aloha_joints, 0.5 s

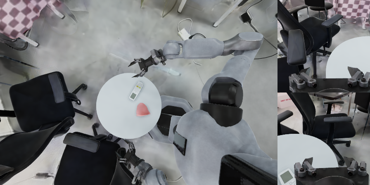R joints -113 38 59 119 45 -17 -26, 388 -323 154, 75 41 -52, 47 -88 -1, 77. L joints 86 -31 -11 -139 -53 26 -34, 380 157 154, 76 -28 -58, -36 -93 -2, 90. Camera 301 -131 1010, 1 -7 -100, -99 -17 0
[1.498, -0.533, -0.184, -2.418, -0.933, 0.462, -0.601, 1.00, -1.974, 0.670, 1.035, 2.078, 0.778, -0.304, -0.454, 0.85]

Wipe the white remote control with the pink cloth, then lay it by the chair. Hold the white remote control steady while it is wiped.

[1.378, -0.545, 0.166, -2.364, -0.608, 0.441, -0.323, 1.00, -1.923, 0.555, 0.868, 1.703, 0.701, 0.180, -0.899, 0.85]
